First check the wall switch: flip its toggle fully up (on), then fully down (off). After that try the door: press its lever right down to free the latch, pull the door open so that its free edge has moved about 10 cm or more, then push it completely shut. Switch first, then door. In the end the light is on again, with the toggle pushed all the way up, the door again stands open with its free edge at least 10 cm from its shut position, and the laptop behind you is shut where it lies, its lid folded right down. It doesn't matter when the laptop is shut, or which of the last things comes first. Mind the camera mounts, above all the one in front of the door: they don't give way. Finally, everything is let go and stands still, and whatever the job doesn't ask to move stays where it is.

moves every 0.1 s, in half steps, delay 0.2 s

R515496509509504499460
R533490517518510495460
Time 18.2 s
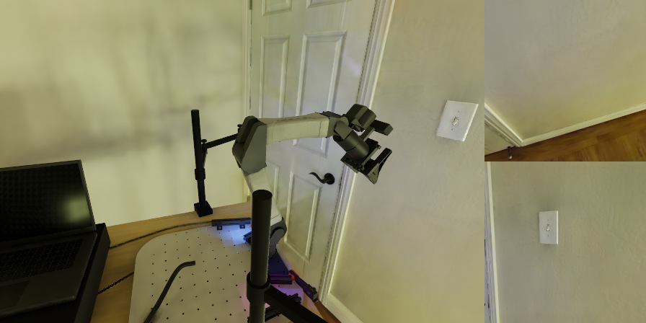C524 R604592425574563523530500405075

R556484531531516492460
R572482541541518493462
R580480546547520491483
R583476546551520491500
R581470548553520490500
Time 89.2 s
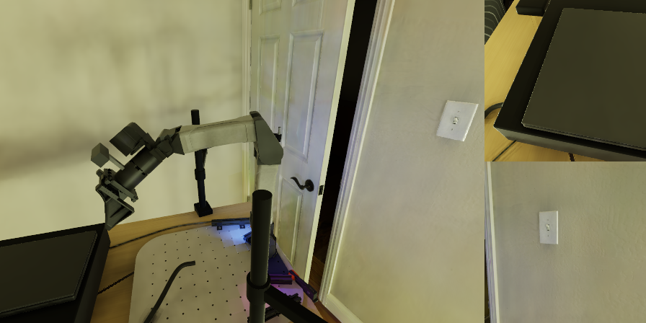C524 R416595371430557456451507587074

R521500532509508499500
R521500532509508499500
R517500527507508500500
R514500525506508501500
R510500522504508502500
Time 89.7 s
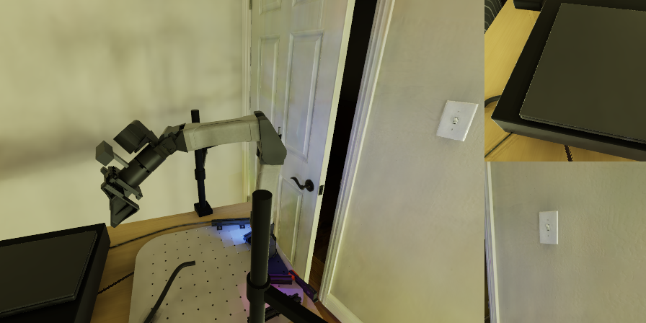C524 R418594373430558458451504587074

R509504521504506499500
R509506521504506499500
R509506521504506499500
R508504516503506501500
R505502511
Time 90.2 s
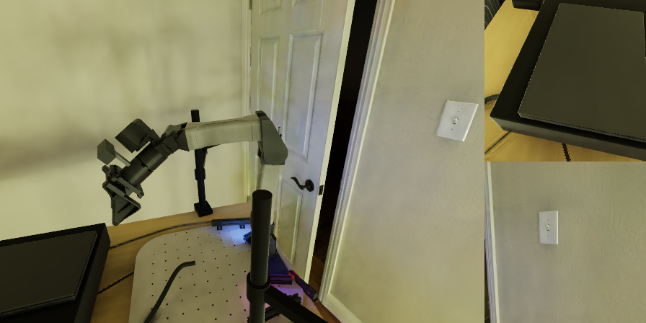C524 R419594375430558459452503588074

R501500504
hold
hold
hold
hold
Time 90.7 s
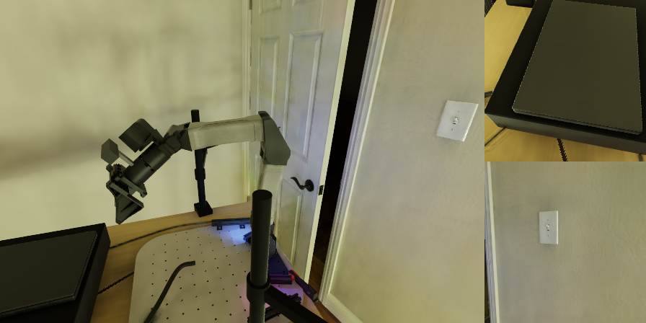C524 R420594376429559461453502588074

hold
hold
hold
hold
hold
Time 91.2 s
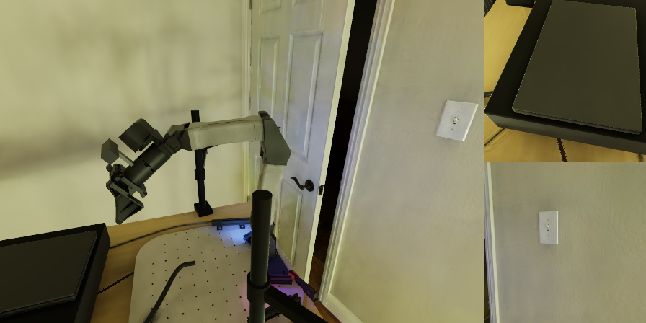C524 R420594376429559461453502588074

hold
hold
hold
hold
hold
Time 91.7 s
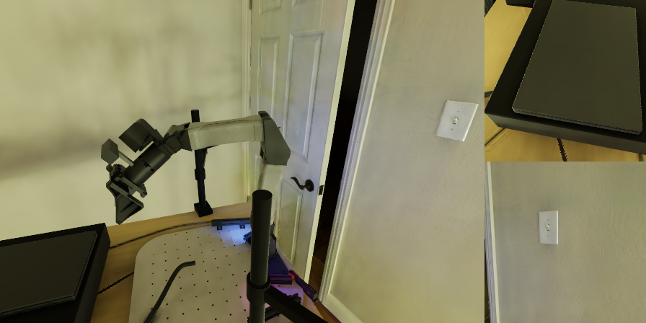C524 R420594376429559461453502588074

done
